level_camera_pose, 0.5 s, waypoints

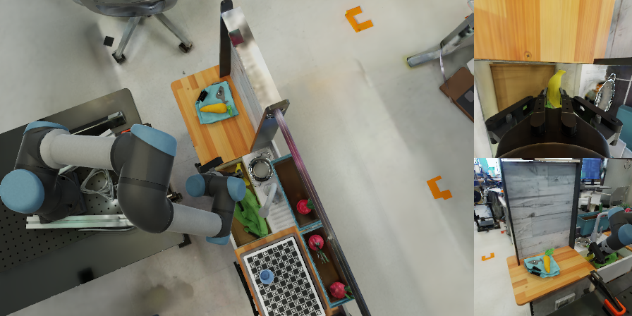R 2 1509 203, 49 84 22, 77 -54 34, 24. Camera 1481, 0 98 18, 100 0 0
R500877301549584522577446534024

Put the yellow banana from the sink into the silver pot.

R501851300542589516583455533000
